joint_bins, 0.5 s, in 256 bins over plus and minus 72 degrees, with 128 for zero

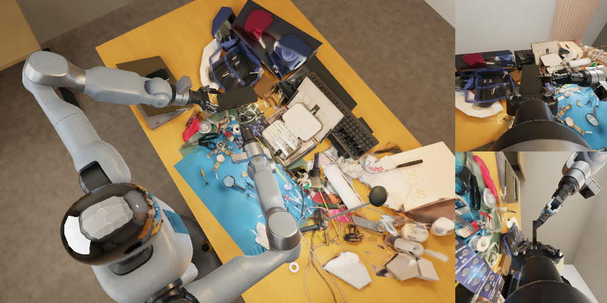R joints -162 -91 85 62 -2 5 38, 538 339 169, 29 96 0, -2 1 100, 12. L joints 52 15 8 -116 -93 3 -3, 495 382 172, 76 -22 -61, -28 -96 0, 77. Camera 154 -192 1352, 19 30 -94, 84 -53 0

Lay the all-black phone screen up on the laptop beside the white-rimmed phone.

128 128 128 128 128 128 128 88 128 128 128 128 128 128 127 90
